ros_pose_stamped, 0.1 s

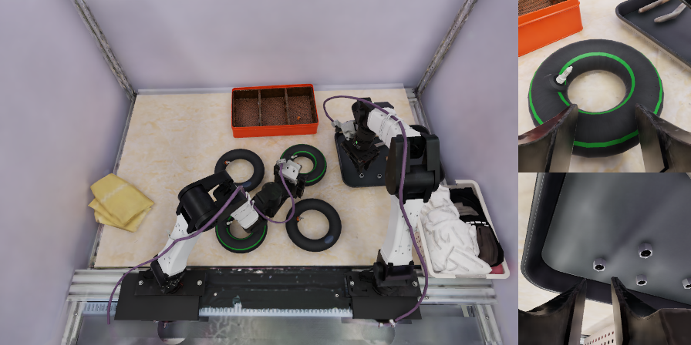R 370 -295 44, -2 -1 -100, 49 -87 0, 25. L 344 -80 62, 83 -56 -8, -56 -83 1, 56. Camera -160 10 979, 48 4 -88, 1 -100 -4
right_pose: {position: {x: 0.3698, y: -0.2952, z: 0.0440}, orientation: {x: 0.967, y: 0.254, z: -0.011, w: 0.001}}
right_gripper: {position: 0.0246}
left_pose: {position: {x: 0.3436, y: -0.0797, z: 0.0621}, orientation: {x: 0.705, y: -0.210, z: 0.647, w: 0.202}}
left_gripper: {position: 0.0562}

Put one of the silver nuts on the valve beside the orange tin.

right_pose: {position: {x: 0.3677, y: -0.2964, z: 0.0263}, orientation: {x: 0.970, y: 0.242, z: -0.010, w: -0.002}}
left_pose: {position: {x: 0.3385, y: -0.0695, z: 0.0346}, orientation: {x: 0.727, y: -0.225, z: 0.623, w: 0.183}}
left_gripper: {position: 0.0557}
